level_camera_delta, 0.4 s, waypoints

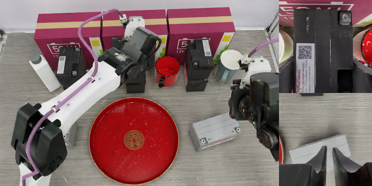R 256 644 296, -3 67 74, 100 -1 5, 7. L -24 698 474, -1 65 76, 100 -2 3, 71. Camera 858, -1 89 45, 100 1 0

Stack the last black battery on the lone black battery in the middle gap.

R500500500500500500499 L499526507497500504516
